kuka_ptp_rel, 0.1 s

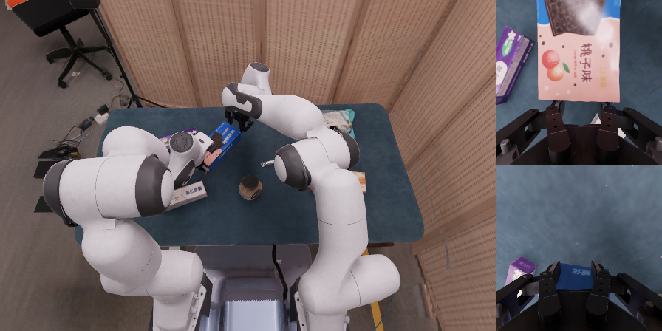R joints 18 46 8 -79 16 125 2, 654 101 110, -11 31 -95, -55 -81 -20, 45. L joints 4 2 -2 -157 27 177 -34, 461 232 105, 31 3 -95, -54 -81 -21, 45. Camera -124 -10 1124, 50 4 -86, 6 -100 -1

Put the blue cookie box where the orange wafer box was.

R: PTP_REL {A1 0.90, A2 -0.87, A3 0.08, A4 -1.73, A5 0.44, A6 1.73, A7 1.83}
R: GRIP(45.0)
L: PTP_REL {A1 -0.33, A2 -0.73, A3 0.11, A4 -0.91, A5 -10.46, A6 -0.01, A7 11.33}
L: GRIP(45.0)
